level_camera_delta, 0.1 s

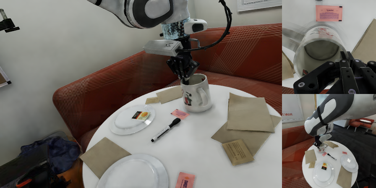R 81 280 569, -3 100 5, -58 -6 81, 7. Camera 367, -13 44 89, 96 29 0

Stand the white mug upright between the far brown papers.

R499501499499500500497
